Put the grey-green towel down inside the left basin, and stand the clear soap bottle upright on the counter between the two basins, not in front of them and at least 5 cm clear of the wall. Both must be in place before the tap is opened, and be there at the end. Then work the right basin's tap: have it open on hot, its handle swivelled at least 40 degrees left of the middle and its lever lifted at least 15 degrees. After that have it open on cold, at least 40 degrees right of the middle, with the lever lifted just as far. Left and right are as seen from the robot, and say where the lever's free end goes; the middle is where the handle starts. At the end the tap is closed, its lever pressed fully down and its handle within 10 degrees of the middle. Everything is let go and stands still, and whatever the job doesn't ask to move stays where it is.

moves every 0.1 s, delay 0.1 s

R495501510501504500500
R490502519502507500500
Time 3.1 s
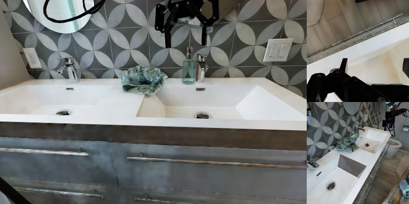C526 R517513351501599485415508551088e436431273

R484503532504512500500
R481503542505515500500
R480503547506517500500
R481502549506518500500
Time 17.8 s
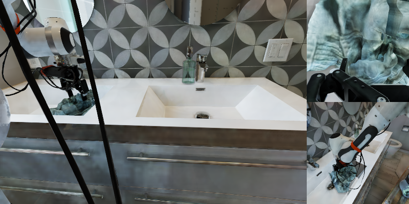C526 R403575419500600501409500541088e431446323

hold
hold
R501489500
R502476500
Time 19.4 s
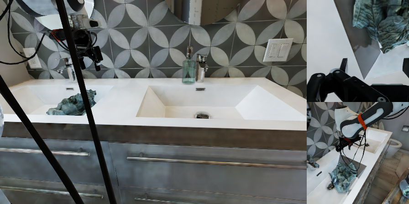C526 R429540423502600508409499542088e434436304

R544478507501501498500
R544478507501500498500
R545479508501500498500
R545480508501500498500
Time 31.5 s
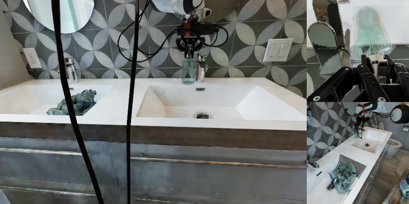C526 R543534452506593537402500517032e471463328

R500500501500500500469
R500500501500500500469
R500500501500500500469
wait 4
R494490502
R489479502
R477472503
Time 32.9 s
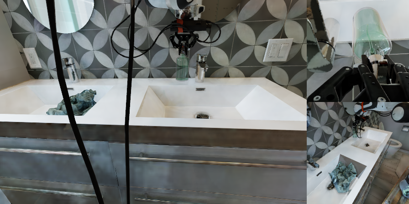C526 R529528454504593536401497517032e466458327

R456487496501506497490
R459489496501506497490
R460489496502507496490
R461487496502507496490
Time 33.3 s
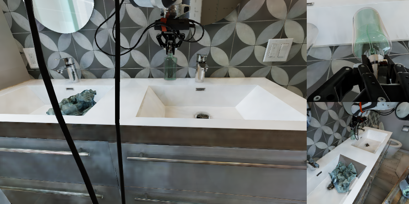C526 R516529454504594535402497519032e460453325

R461486497503507496490
R461485496503507496490
R461485496503506496490
R462485494503506496490
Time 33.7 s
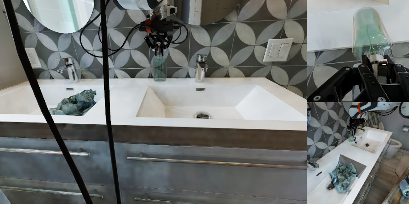C526 R500530453505594534403497523032e453448321

R462485493503506496490
R463484491503507496490
R463484489504507496490
R464484486504507496490
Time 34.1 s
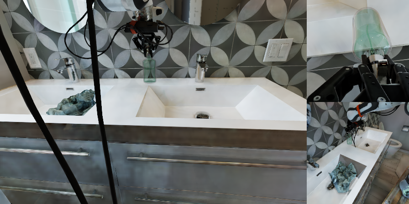C526 R486531451507594533404498527032e448444317

R465484483504506496490
R466483479504506496490
R467483477504506497490
R469482476505506497490
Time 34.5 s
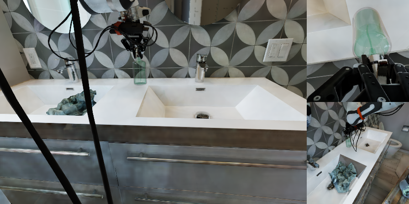C526 R475531446509594532405499530032e444441312

R472482477505506497490
R479482483505505497490
R484486487505504497490
R488489492505504497490
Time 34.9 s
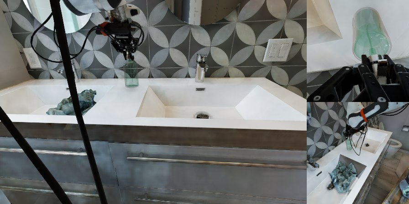C526 R467531438510595531406499533032e440437306

R491492495506503497490
R494494500506503497490
R497494503506502497490
R500492506505502498490
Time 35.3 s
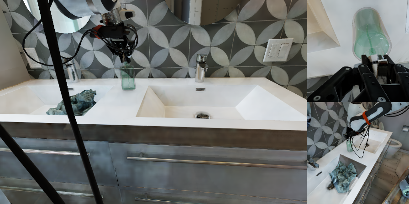C526 R464534435511594532406500535032e439436303

R500494506505502498490
R501497507504502498490
R501500507504501498490
R501501507503501498490
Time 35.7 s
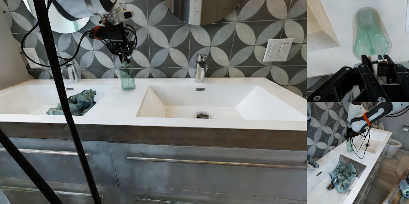C526 R464534435512594533406499535032e439436303

R501501507503501498490
R501501507503501499490
R501501507503501499490
R501501506503501499490
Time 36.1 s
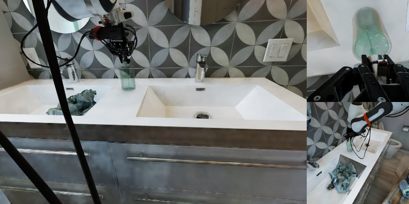C526 R464534435512593534406499535032e439436303

R501501506502502499490
R501501506
R501501505
R501501505
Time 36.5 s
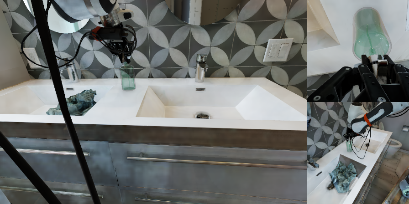C526 R464534436513593535407499536032e439436303

R501501505
R501501505
R500501504
R500501503
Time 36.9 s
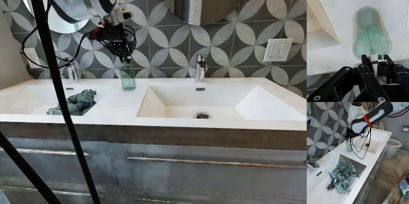C526 R464534436513593535407500536032e439436303

R500501503
R500501503
R500501503500499500525
R500501503500499500525
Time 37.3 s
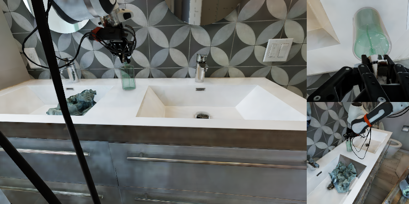C526 R464534436513593535407500536035e439436303

R500501502500499500525
R500499502500500500517
R501496501500500500508
R501494501
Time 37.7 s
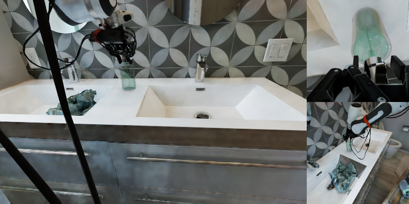C526 R464535437513593535407499536056e439437304

R501495499
R500497498
R500499497
R500500496
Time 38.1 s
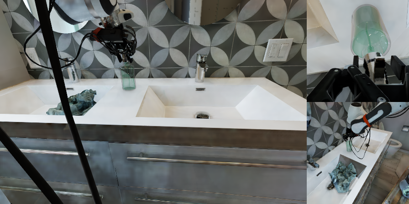C526 R464534438513592536407499536056e439436304

R500500496
R500500496
R498488492
R497476488
R493455480
R490437474
R499439474501498500500
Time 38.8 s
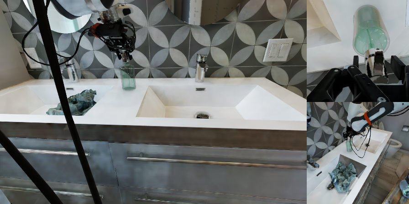C526 R464523434515593535407501537056e438435298

R510448475503497500500
R526471482504496500500
R539492487504496500500
R546506490504496500500
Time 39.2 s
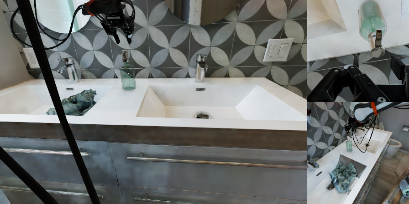C526 R469511430515591538406500535056e437433290

R548510495505495500500
R547509499507495499500
R547507501508495499500
R547507503508495499500
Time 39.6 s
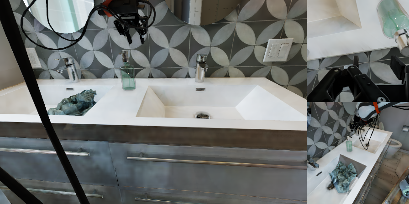C526 R483513428514590542405500532056e438433290

R547508503508495499500
R548508503508495498500
R549508504507496498500
R550507504507496497500
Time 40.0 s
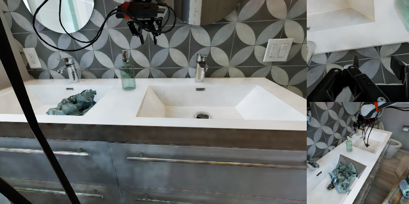C526 R497514427512587547404498528056e441433292

R551506505507496497500
R552504506508496497500
R554504507508496497500
R555504508508496497500
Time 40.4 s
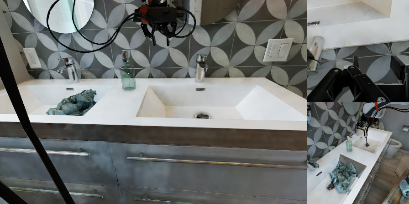C526 R511516426511584553403497524056e444434295

R556504508507497496500
R557504508507497496500
R558504508507497496500
R558505508507497496500
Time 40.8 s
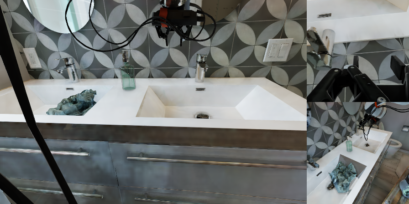C526 R524516426510581558402497521056e448436299

R558505507507497496500
R558506507506497497500
R557506506506496497500
R556508507506496498500
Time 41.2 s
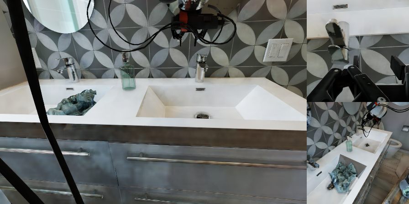C526 R539517426511577563402499518056e453439304

R555510509506496498500
R547519516505497498500
R538525522504497498500
R526525522503498499500
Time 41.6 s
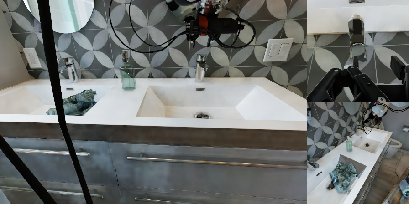C526 R551520427510574566401499515056e459443309

R518525523
R513522520
R512518517
R512515514
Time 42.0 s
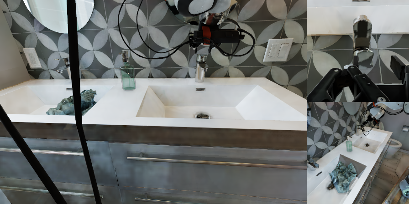C526 R553527432508574566401499514056e463447315

R512512511
R513511509
R512510508
R512510508502501498500
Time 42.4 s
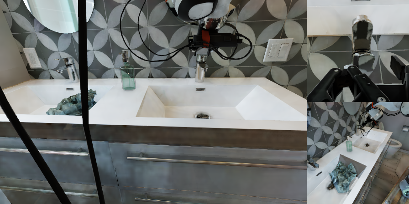C526 R553529435507574567401498513056e464449317

R512511509502501498500
R512511509502502498500
R512509507502502498500
R512507505502502498500
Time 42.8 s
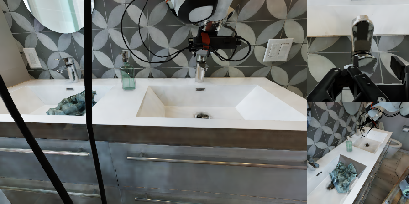C526 R553531437507574567401498513056e465451318

R512505504502502498500
R511504503502502498500
R511504502502502498500
R511504502502502498500
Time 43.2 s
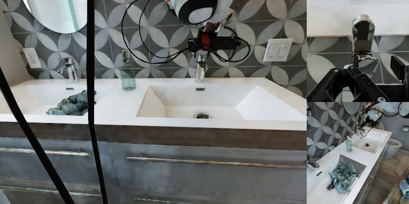C526 R554531437507574567401498513056e466451319

R510504501
R507503501
R504502501
hold
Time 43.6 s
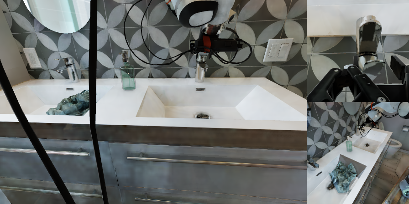C526 R557533437509573568401499514056e467452320

hold
R499498500
R499499499
hold
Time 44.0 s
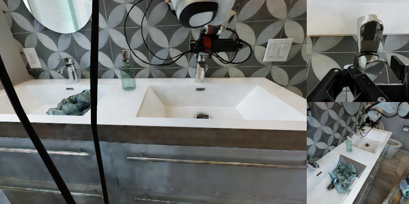C526 R557532438510573568401500514056e467453320

R499500498
R499500499
R499500498
R499500498
R499500499
R499500498
R499500499
R499500499
R499500498
R499500499
R499500499
R499500499500500500460
R498500499500500500460
R499500499500500500460
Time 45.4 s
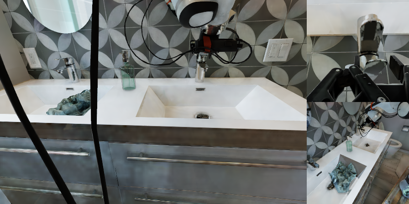C526 R557532438510573568401500514039e467453320

R499500499500500500460
R499500498500500500466
R498500499500500500470
R498500499500500500470
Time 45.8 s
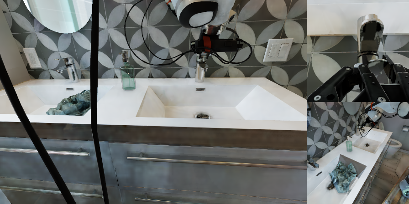C526 R557532438510573568401500514030e467453320

R498500499500500500470
R498500499
R498500499
R498500499
R498500499
R499496499492500501490
R499492499485500502490
R500487501477500503490
R500483503473500505490
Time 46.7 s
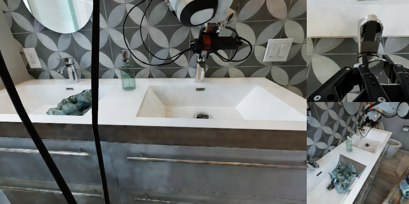C526 R557532438510579561401501515031e467454322

R501481505472500506490
R501481506471500506490
R501482507474500505490
R501484507475501505490
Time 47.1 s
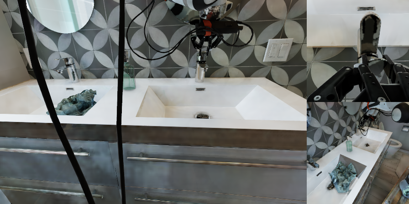C526 R557528439506591541401500513031e469460327

R500487506481501503490
R500489505486502502490
R498495503497503501514
R497499501505505500514
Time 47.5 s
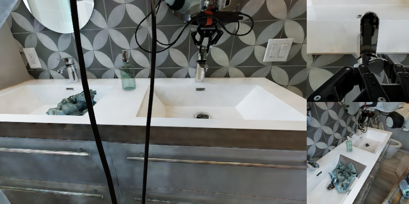C526 R557527440503596529401499512031e472468332

R490499503508513501514
R482501501508520504508
R474502502506526506500
R472501503504528507500
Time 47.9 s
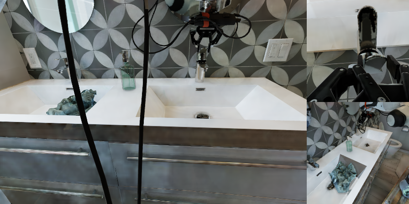C526 R555526443506593537404495528045e469463331

R478501502502522506500
R480501504502520505500
R484501506502519505500
R486501507502519504500
